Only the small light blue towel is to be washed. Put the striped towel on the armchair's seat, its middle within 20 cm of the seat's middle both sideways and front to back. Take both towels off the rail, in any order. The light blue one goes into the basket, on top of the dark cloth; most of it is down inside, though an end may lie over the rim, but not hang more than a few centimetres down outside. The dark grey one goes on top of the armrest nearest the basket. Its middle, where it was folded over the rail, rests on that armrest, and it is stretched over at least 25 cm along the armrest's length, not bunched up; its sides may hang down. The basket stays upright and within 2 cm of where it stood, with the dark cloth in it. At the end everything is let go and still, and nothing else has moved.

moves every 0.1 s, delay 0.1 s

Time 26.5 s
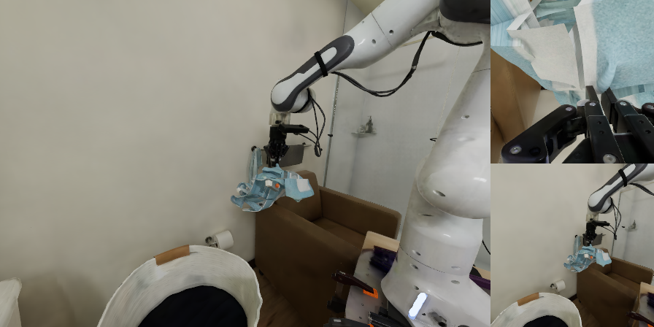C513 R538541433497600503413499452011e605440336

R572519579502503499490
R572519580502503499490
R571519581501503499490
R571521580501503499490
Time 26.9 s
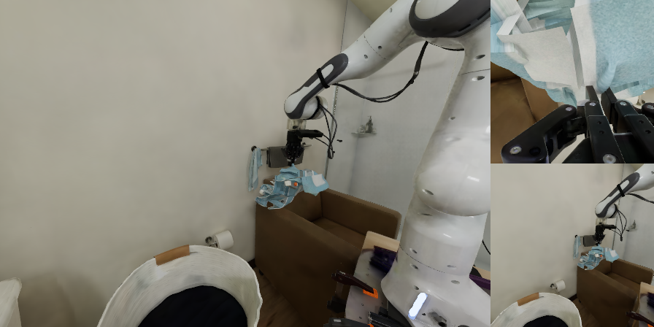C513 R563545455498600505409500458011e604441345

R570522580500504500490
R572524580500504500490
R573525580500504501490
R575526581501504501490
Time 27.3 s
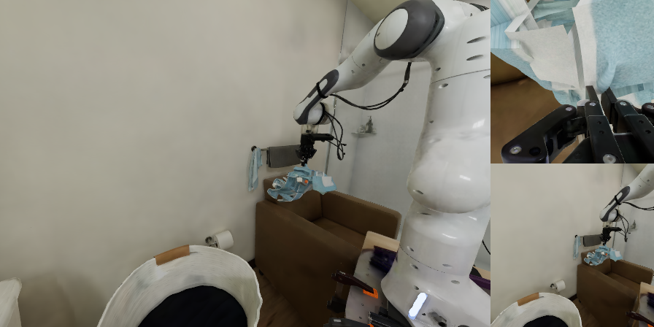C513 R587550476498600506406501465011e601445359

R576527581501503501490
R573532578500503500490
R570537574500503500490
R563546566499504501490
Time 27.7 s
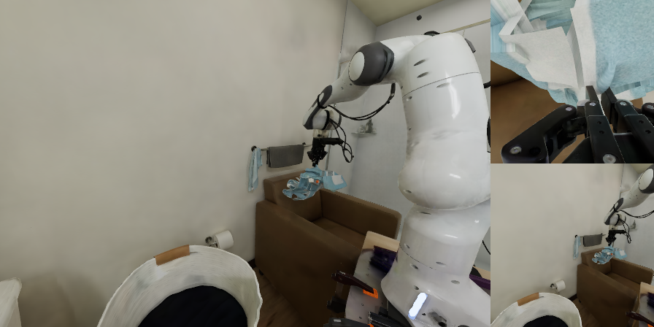C513 R612557497499600509404502472011e600455376

R558552561499504501490
R551562553
R545568547499499502490
R538578540500498503490
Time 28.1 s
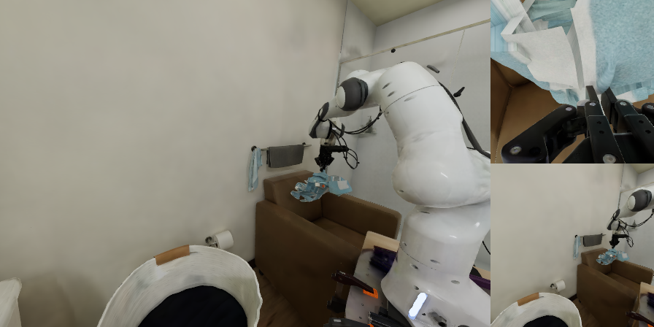C513 R630571511501600510402503478011e603469392

R534585535501497504490
R529593529502497503490
R525599525503497503490
R522604521503497503490
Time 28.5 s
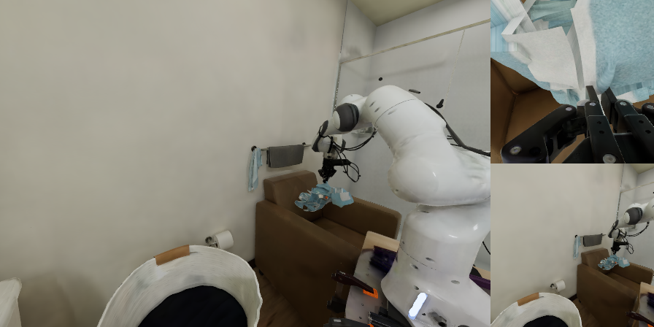C513 R640596517500600509403502478011e609487403

R520606519503498503490
R520603513504498504490
R520599508505498504490
R520590494506498504490
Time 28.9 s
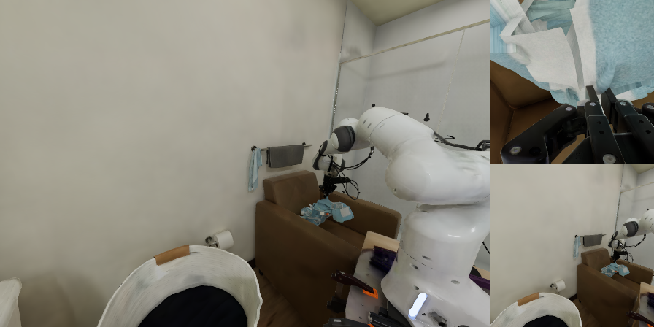C513 R645626519500599511403502477011e614506410

R519581482507499504490
R518571471508499505490
R516565462507499505490
R514557455505499504490
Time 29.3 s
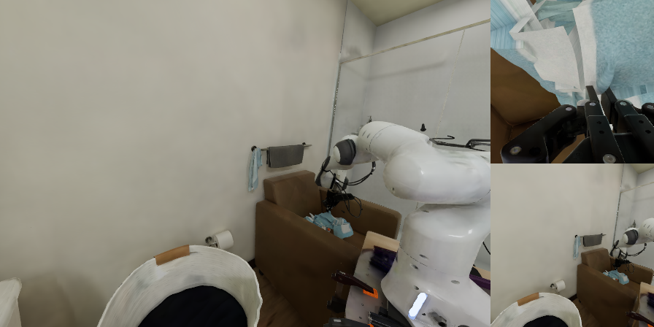C513 R651648514498598518403503477011e619518411

R511554450503499504490
R507551448502499504490
R505549448502499504490
R506550446501499503490
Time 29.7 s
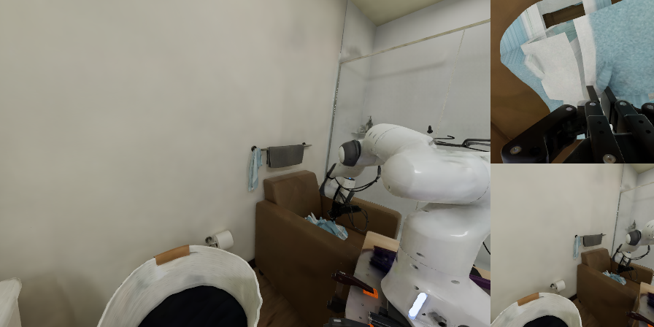C513 R653658505495597523403501477011e624520410

R512556438
R515553441
R516549446497499499490
R515543454497499499490
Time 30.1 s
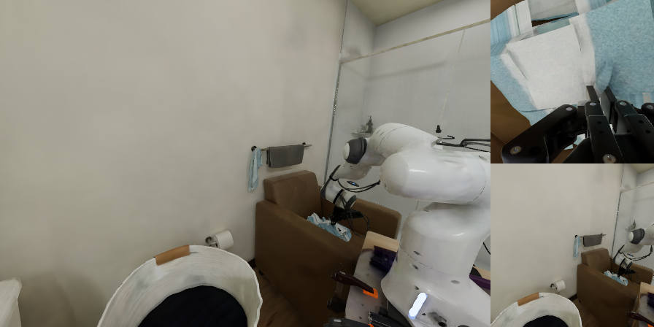C513 R653662500493596526403499477011e628519409

R513541459497498499490
R512541461496498498490
R511540463496499498490
R507535469497499499490
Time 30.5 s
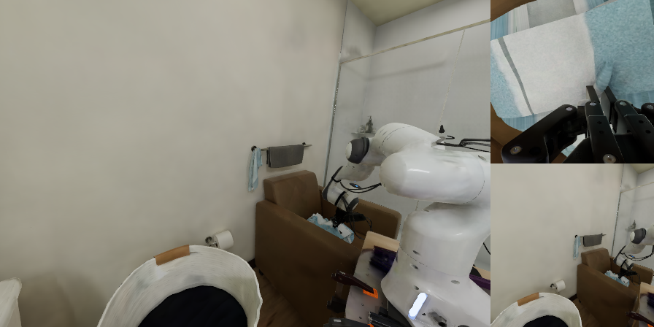C513 R655665496493597525403500476011e630519408

R505530475
R506529476
R506529476
R506529476
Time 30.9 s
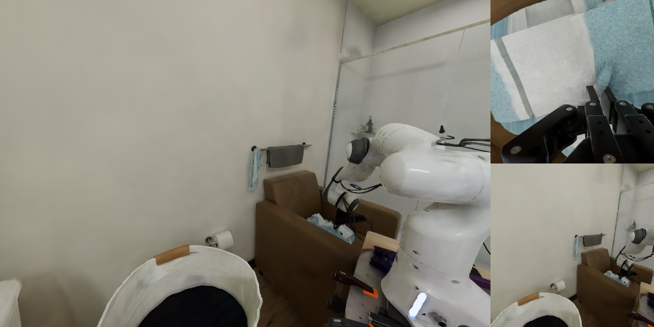C513 R655665496493597525403500476011e630520408

R506529476
R504518485
R501507494
R501508494498499499530
R501509493498500499530
R499512491497500500529
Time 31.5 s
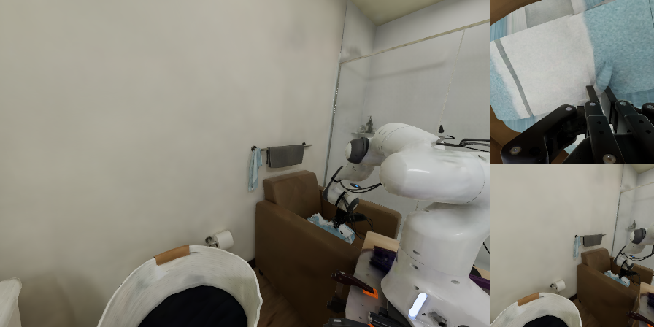C513 R656664497495597525403502475020e630519409

R497513490497501501520
R498513490498501502511
R499513489
R501513489498501501500
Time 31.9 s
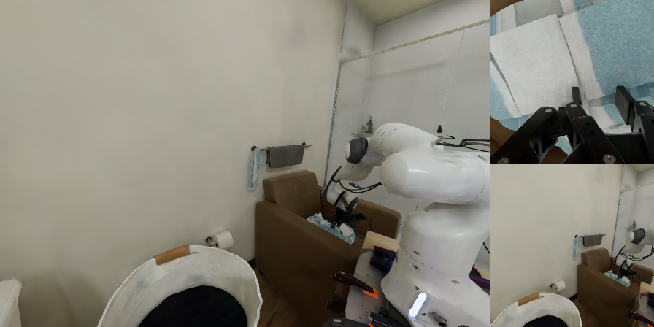C513 R655664497495597525403502475040e629519409

R500513489498501502500
R500512490
R500512490
R500512490
R500512490
R500512490
R500497490
R500483490
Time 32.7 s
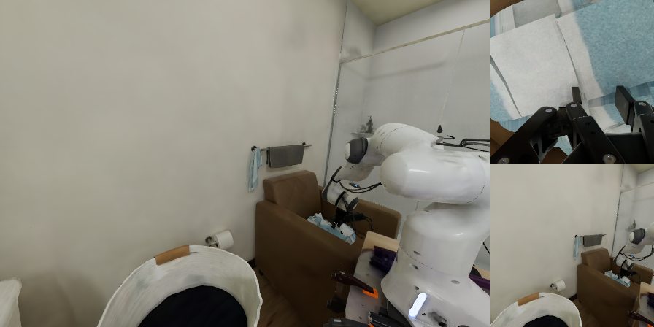C513 R656664497495597525403502475040e629518409

R496457490498501502506
R491435489498501502506
R481415486497501502519
R472405481496501502514
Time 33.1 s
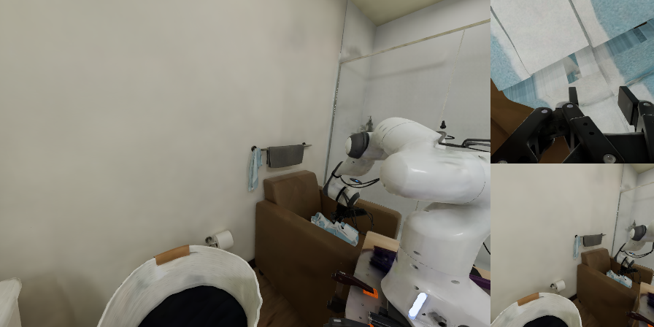C513 R656650500496596527403503475048e627508407

R465402475495501502527
R462404471495501502518
R457410470495501502529
R454417470495501502523
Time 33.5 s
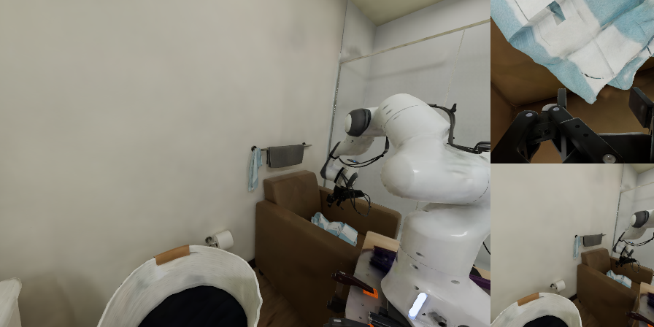C513 R647620502495596527403502475074e620486402

R447425472500499503514
R441432474504497504505
R433440476507496504500
R428444481510496505500
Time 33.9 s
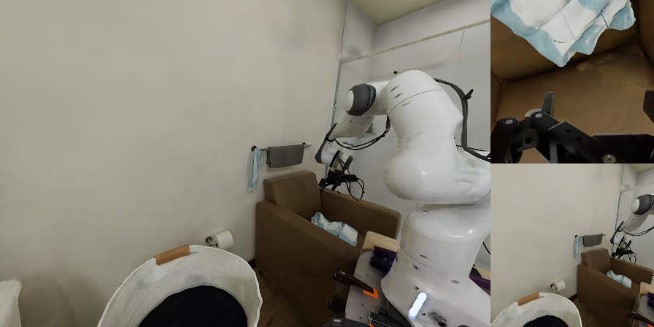C513 R630597502491595531404500473089e612469392

R422447485512496505500
R420449487513495505500
R421450488513495505500
R423451489513494504500
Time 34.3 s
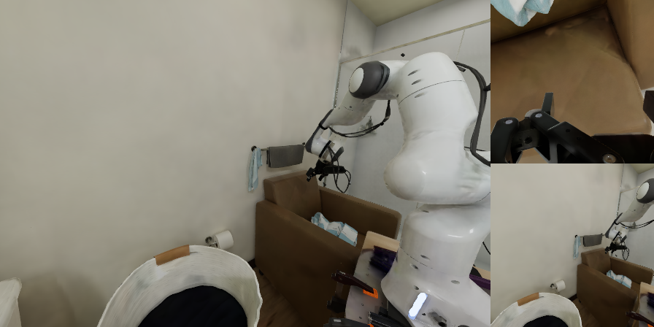C513 R604580503483588544405496470089e607459383

R425451491514494503500
R426451492514494503500
R427452493514494502500
R428452494514494502500
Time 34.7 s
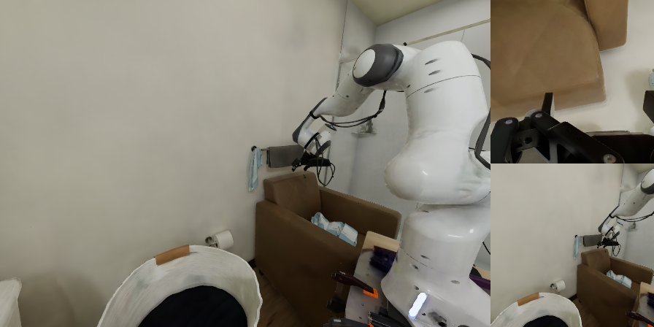C513 R578563505475579555406495465089e603454376

R429452496514494502500
R429452499514494502500
R429451503514494503500
R429451506515494503500
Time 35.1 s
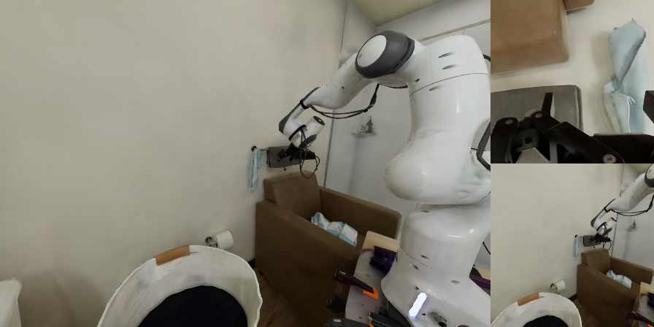C513 R553546505469569565409496460089e600452373

R434457510514495503500
R439465516513496503500
R455490526509498501500
R469512535505499500500
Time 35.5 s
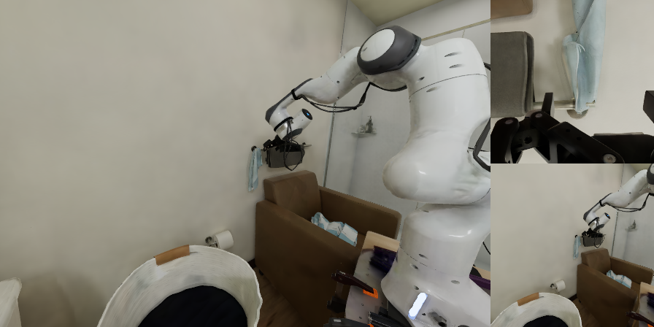C513 R532532507462559572411498455089e598454374

R485520531503500498500
R495519523502500497500
R499512515502500497500
R501505509502500497500
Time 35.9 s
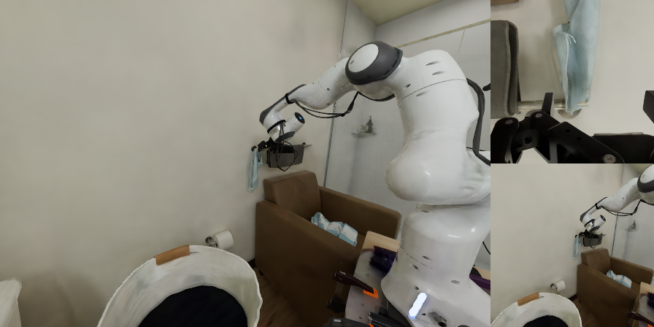C513 R528536513462558572411497455089e595458380

R501502505502500497500
R501503503502499497500
R501504501e502503505
R502504501
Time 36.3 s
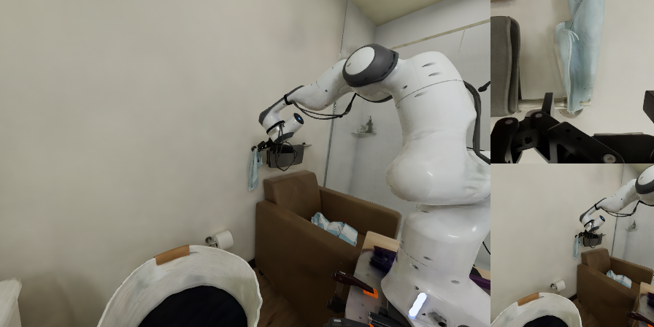C513 R528536514463558573411500454089e594459381

R501503501
hold
hold
hold
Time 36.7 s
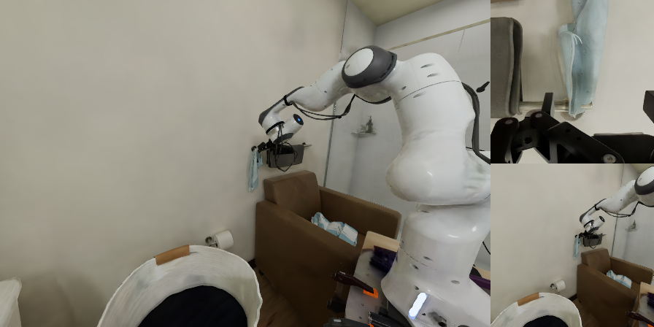C513 R528537514463558573411501454089e594459382

hold
hold
hold
hold
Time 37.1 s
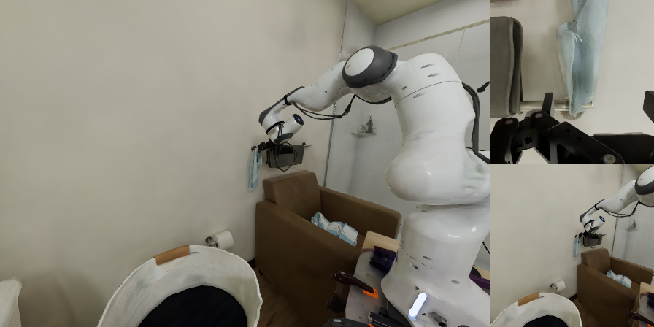C513 R529536515463558573411500455089e593460382

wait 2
R495506508
R491512517
R485519528
R479524536
R478523537
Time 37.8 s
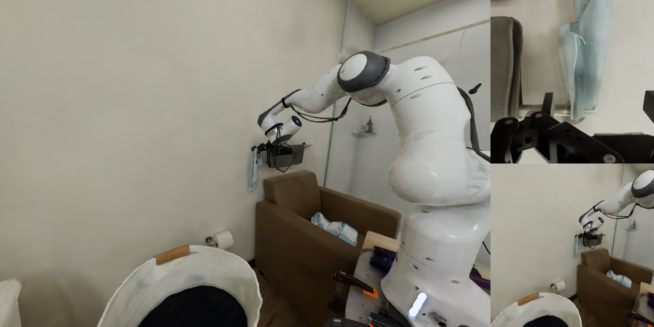C513 R527541519463558573411502454089e589464385

R477523540
R476522542
R480515535
R482514531
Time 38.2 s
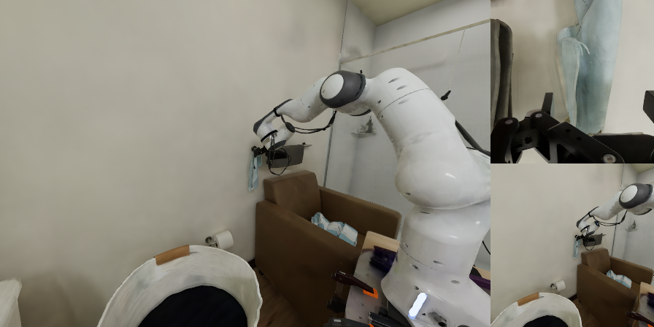C513 R522548529463558573411501454089e581473390

R483512528e484530514
R484512527
R485514527
R488511520
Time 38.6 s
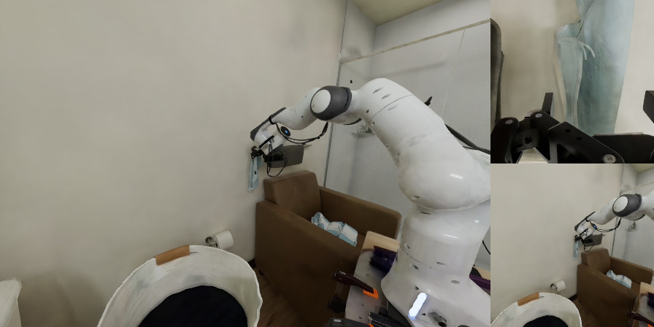C513 R518552536463558573411501454089e577480393

R490505514
R492500508499499501460
R493497505499499501460
R495497503499499501460
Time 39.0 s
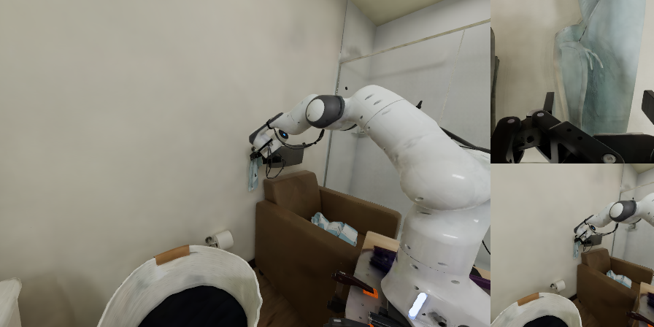C513 R517554539463557573411501455077e575485395

R496498503499499500460
R497500502498500501460
R499501501499500501460
R499501500499501501460
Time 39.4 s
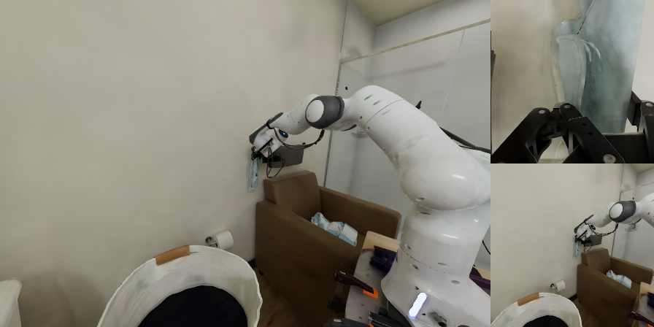C513 R516553539462557573412501453040e575485395

R499501500499500501460e496501498
R499500500500500500469
R500500500500501501478
R503501500500501500482
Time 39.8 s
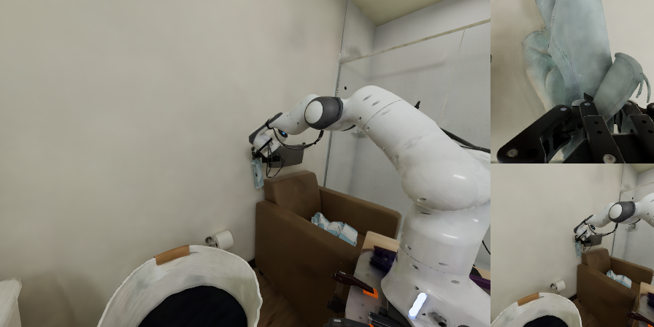C513 R515554539462558572411500454018e574485395

R502500500500500500482
R502500500501499499482
hold
hold
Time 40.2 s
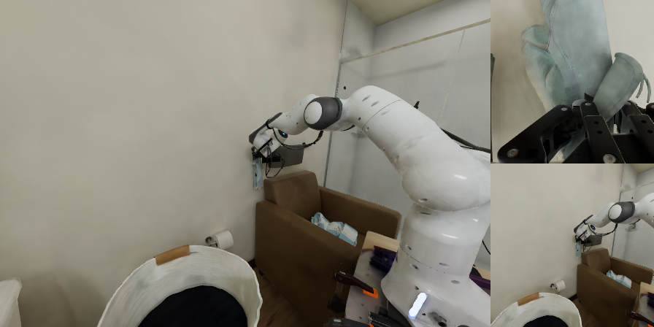C513 R516554539462558573411500454018e574485395

hold
hold
R494496496
R489493492
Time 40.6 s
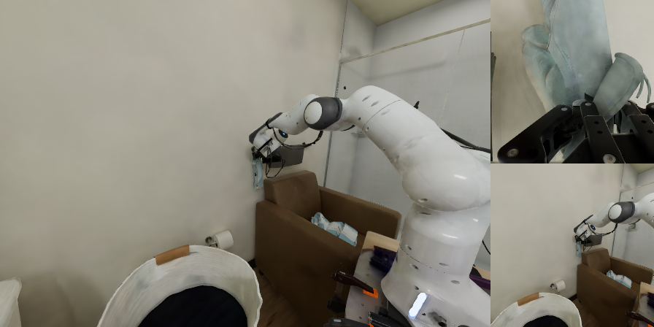C513 R516554539462558573411501453018e573485394

R481488486
R475483481
R472480473
R472478467499502501490
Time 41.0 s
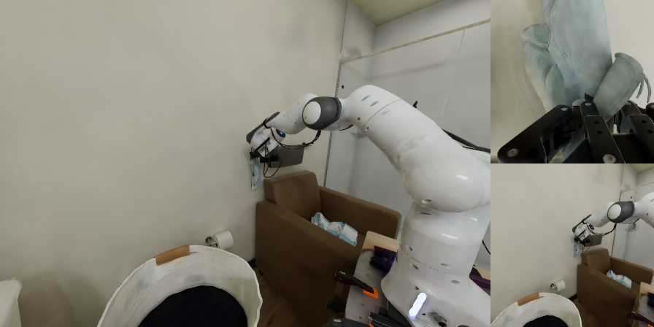C513 R508551536461557572413502451018e570484392

R481483469498503501490
R494484462498504501490
R506484456498504500490
R512484452497504500490
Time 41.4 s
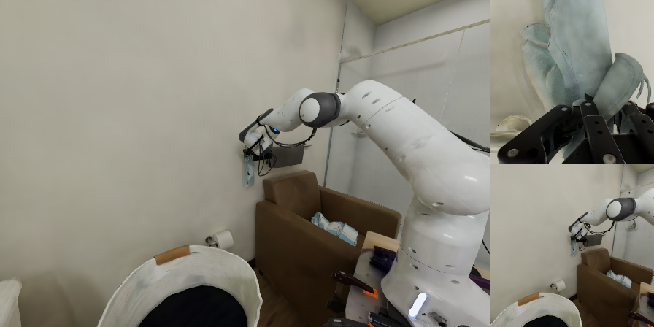C513 R500546529460556573413501451018e567480387

R512486458497503500490
R512486459497502500490
R512488461
R512490463
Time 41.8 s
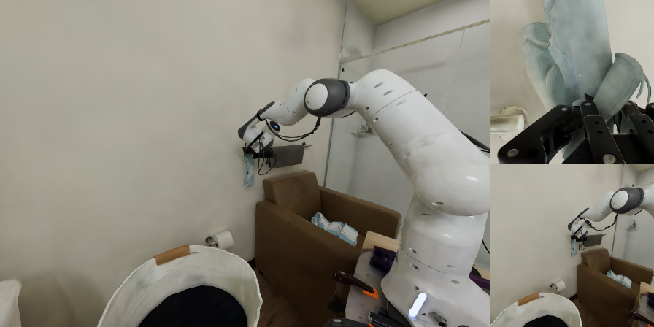C513 R500542521460556572412499453018e568473382

R512492465
R512493469
R512493473
R512493476
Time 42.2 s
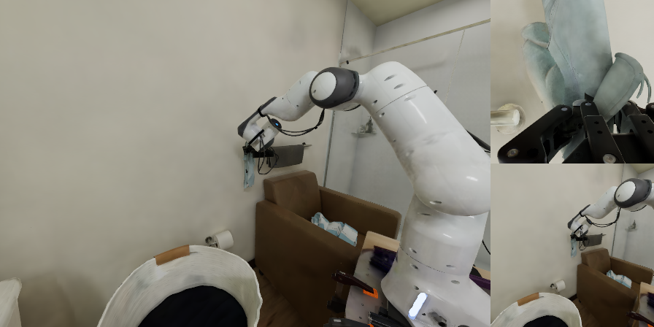C513 R500541514461557572412499453018e570469379

R512493478
R511493478
R511493479
R510494481
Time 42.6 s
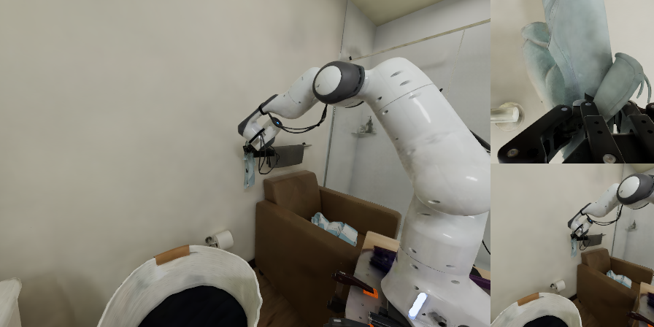C513 R500540511461557572412499453018e571466377

R510495484
R510496487
R510497488
R510497489
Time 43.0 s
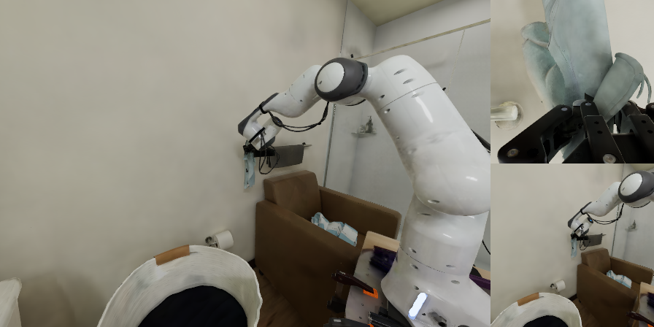C513 R501539510461557572412499453018e572465376

R508498490
R506499492
R504501495
R502502498
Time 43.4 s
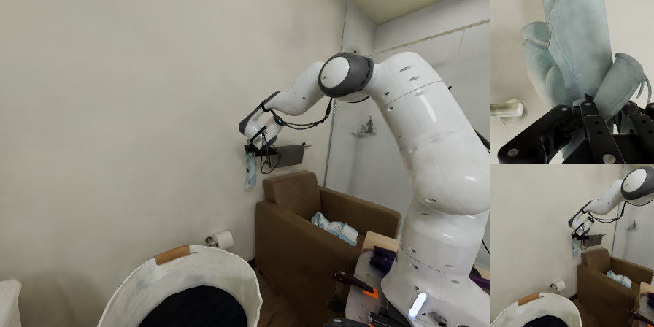C513 R503538507462558572411499453018e573463375

R500502500
R499501502
R498500503
R498500503
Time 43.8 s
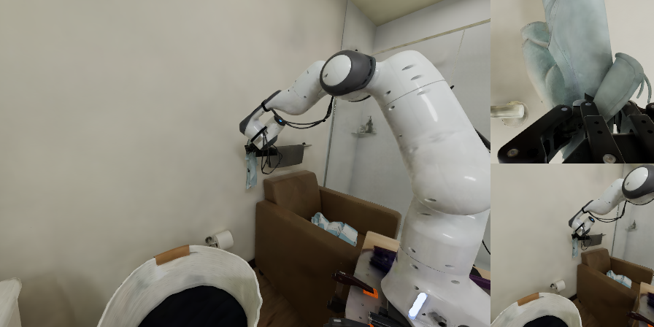C513 R503538507462558572411499453018e573462375

R498500503
R498500503
R498500503
R498500503
R498500503
R498500503
R498500503
R498500503
R498501503
R499502502
R499502501
hold
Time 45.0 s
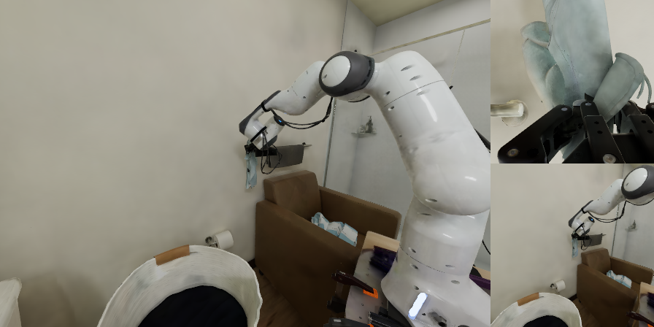C513 R503539507462558572412500453018e573463375

hold
hold
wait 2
R496501482499498497490
R492502464497495495490
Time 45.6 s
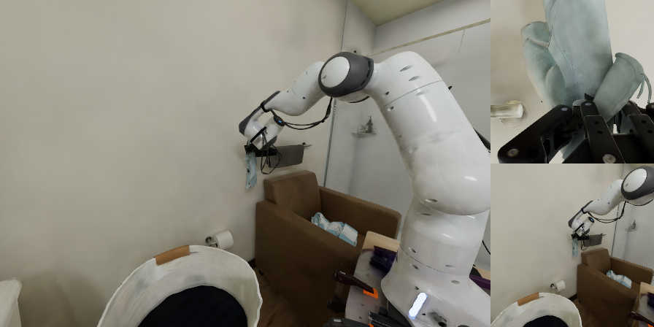C513 R503539507462558572412500453018e572462373

R486504435494490491490
R483505410490487489490
R486504394488486488490
R491505386486486487490
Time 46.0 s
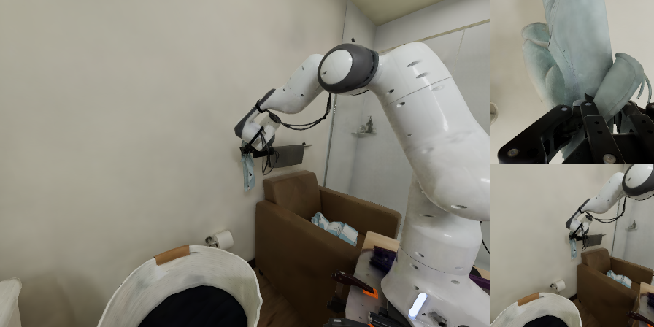C513 R493539491461564566419510442018e568458361

R497510383485487487490
R500514384484487487490
R501517385484487487490
R500518386484487487490
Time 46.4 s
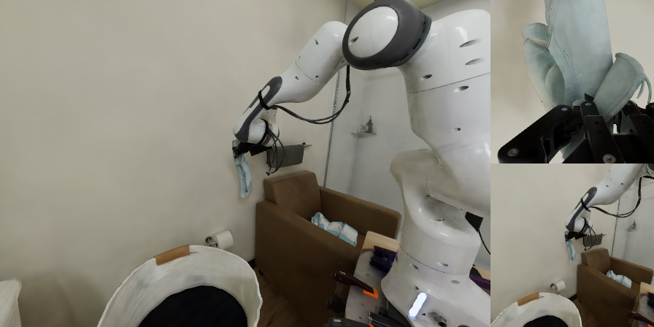C513 R485538461463575554431517429018e571450343

R498519390484487488490
R503519417486491492490
R501518425485492493490e558484524
R505520441487494494490e553489535
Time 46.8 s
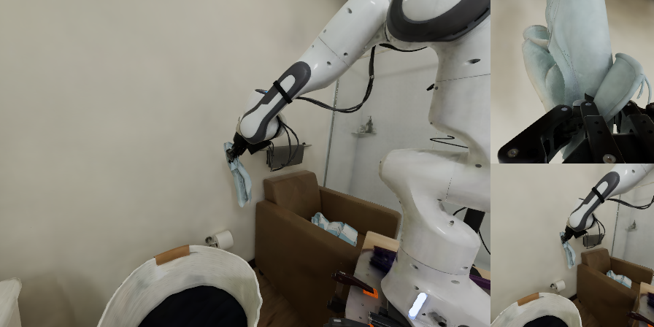C513 R481539435466583544442519421018e582444336

R500518429486492492490
R495515414485489491490
R487513399483486489490e540497533
R484510392483485488490
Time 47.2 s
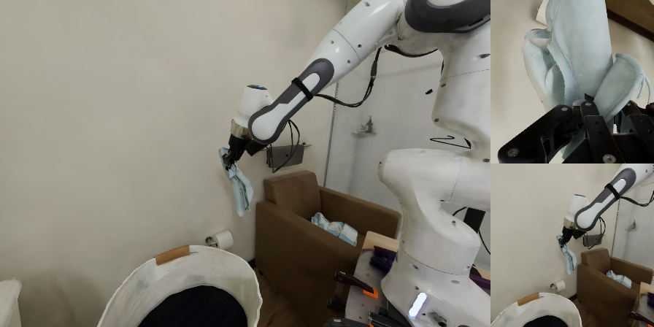C513 R479543415472590534452518414018e591442341

R484509392484485487490
R484507395486485486490
R484508397487486485490
R485509399487485484490
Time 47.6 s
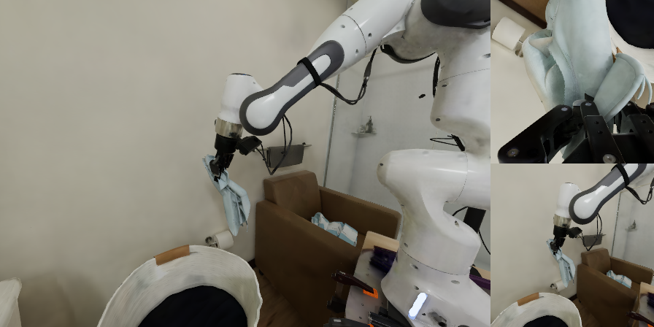C513 R472545384480596517468510406018e592442340

R486515409489484483490
R486521420491483483490
R487533434494485485490e449520433
R489544444496487486490e450524444
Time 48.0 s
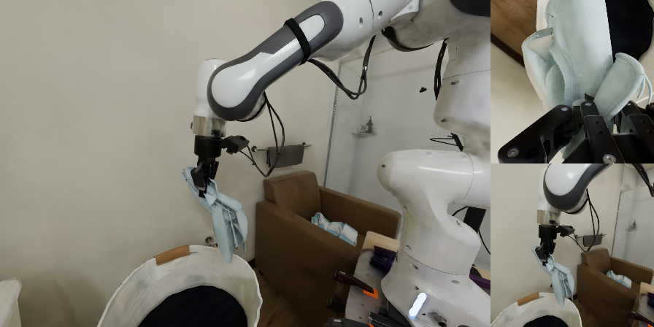C513 R466549356491600503484502401018e582444327

R493558458497491489490
R495565468497495493490
R497575479497498496490
R497582487497499498490
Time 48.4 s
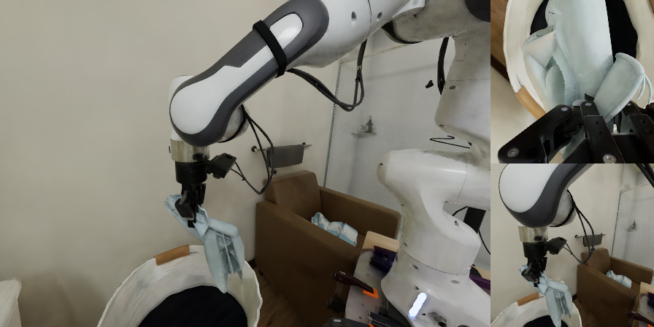C513 R464566344499600502491502400018e569451313

R498590495
R501596499
R499595502e453543493
R497592501e453545499
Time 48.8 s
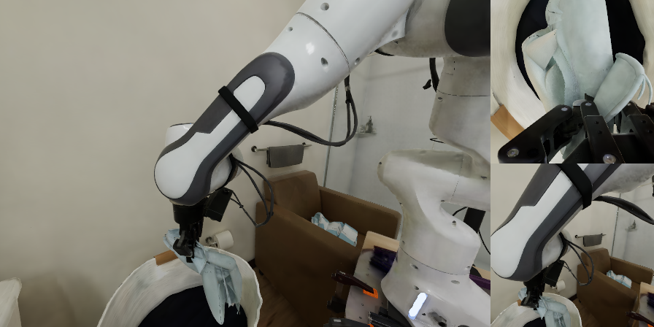C513 R463593343501600502492502400018e557462307

R487581501
R477571500497500501490
R468563500497500502490
R463559499497500502490
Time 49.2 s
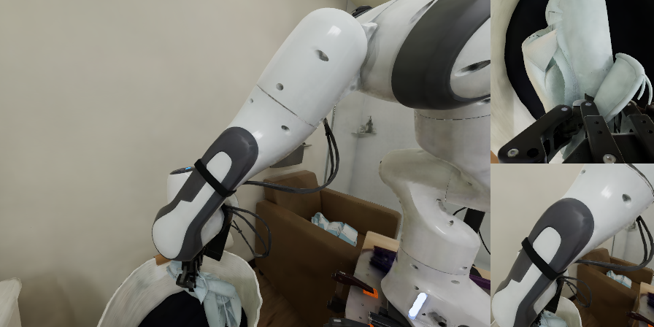C513 R460615344502600503492503400018e545476307

R462559498497500502490
R461560499497500501490
R463558499497501501490
R467558500496501501490e474558519
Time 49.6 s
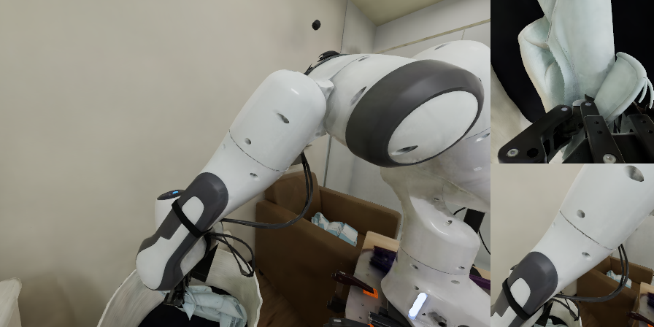C513 R450630344501600503494503400018e536491309

R473555499496502500490e478555520
R477552499496503500490
R479547499497503500490
R481543498497503500490
